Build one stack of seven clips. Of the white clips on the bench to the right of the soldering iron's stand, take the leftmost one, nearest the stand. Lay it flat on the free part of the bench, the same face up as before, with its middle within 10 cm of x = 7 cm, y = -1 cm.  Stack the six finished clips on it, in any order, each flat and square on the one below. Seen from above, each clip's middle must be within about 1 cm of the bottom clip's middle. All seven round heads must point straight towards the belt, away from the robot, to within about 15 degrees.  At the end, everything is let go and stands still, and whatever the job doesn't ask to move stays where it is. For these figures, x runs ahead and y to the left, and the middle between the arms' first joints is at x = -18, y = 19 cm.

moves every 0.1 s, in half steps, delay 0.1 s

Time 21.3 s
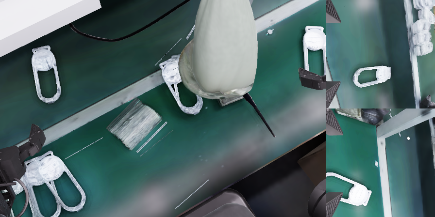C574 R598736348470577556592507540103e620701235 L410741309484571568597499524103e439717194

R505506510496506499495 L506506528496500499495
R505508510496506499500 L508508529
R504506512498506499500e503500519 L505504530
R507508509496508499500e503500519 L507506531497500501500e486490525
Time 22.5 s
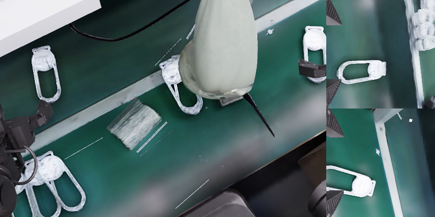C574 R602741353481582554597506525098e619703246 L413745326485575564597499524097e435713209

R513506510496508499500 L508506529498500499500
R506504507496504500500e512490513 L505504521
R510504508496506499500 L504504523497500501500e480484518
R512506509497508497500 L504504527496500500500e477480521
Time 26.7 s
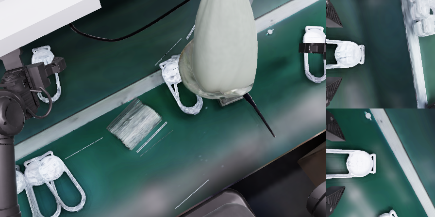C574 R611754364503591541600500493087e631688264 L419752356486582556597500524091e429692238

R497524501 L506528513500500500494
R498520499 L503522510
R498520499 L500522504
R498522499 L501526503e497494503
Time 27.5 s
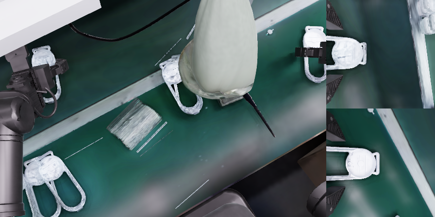C574 R611761365503591541600500493080e630689264 L419761358486582556597500524078e431691240

R498502499500498500472 L502500501500500500474
R500502500500498500488 L499504497500500500488
R501502498500500500488 L501504498500500500488
R501502498500500500488 L501502498500500500488
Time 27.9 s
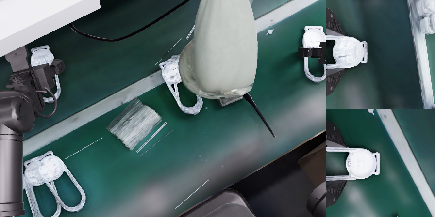C574 R611761365502591541600501493064e630689264 L419761358486582556597500523063e431690240

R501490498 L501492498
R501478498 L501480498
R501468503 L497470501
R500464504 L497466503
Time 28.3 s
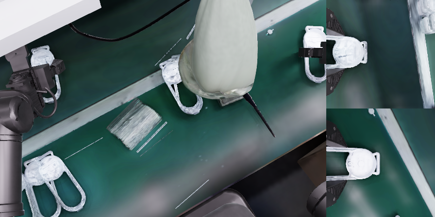C574 R611759364502591541600501493064e630689263 L420759358486582555597500523063e430690240

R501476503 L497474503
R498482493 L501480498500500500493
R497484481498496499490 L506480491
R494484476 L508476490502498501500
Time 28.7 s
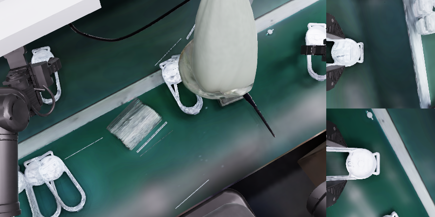C574 R611755363502591541600500494064e631688263 L420754357486582555597501523051e429690239

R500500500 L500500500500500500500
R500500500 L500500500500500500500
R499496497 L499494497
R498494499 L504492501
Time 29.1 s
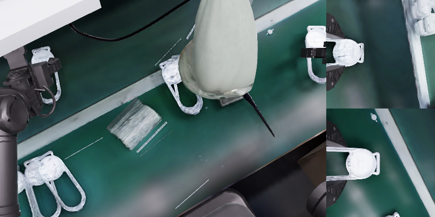C574 R610754361502591540600500495064e631688262 L421752357485582556597501524051e429690239

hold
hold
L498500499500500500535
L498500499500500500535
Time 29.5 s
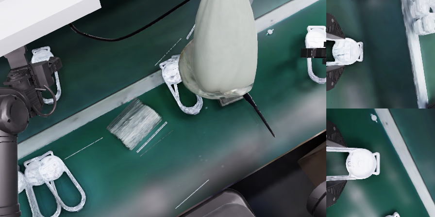C574 R610754361502591540600500495064e631688262 L421752357485582556597501524055e429691238

L498500499500500500526
L500500500500500500510
hold
hold
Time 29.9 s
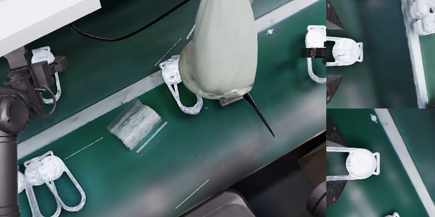C574 R610754362502591540600500495064e631688262 L421752357485582556597501524086e429691239

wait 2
L496512505
L491526512501502498500
L496530511
L497528507
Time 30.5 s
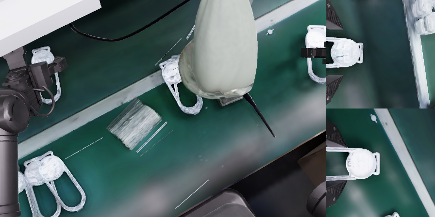C574 R610754362502591541600500495064e631688262 L419757358486582556597500523086e430690239

L502528505
L502528501
L502516501500500500460
L503508499498500499460
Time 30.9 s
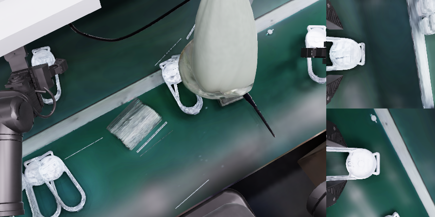C574 R610754362502591541600500495064e631688262 L419761358486582556597500523082e431690240

L504502501500500500468
L504500501500500500483
L502500501500502500483
L501500503500502500483
